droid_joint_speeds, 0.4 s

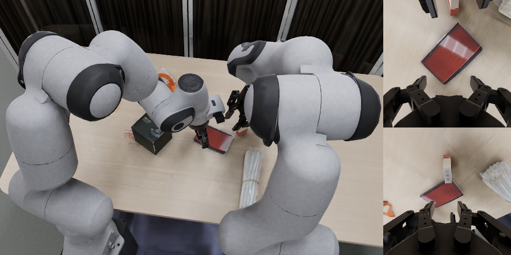R joints 1 13 6 -132 29 126 -6, 446 -116 104, -28 38 -88, -80 -60 0, 45. L joints -12 14 -18 -147 15 167 -26, 403 -13 49, 11 -8 -99, -88 -47 -6, 85. Camera -225 -111 1106, 52 11 -85, 19 -98 -1

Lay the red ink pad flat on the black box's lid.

[-0.03, 0.02, -0.04, 0.11, -0.14, -0.09, -0.04, 0.47, 0.15, 0.11, -0.12, 0.16, 0.07, -0.20, 0.66, 0.00]
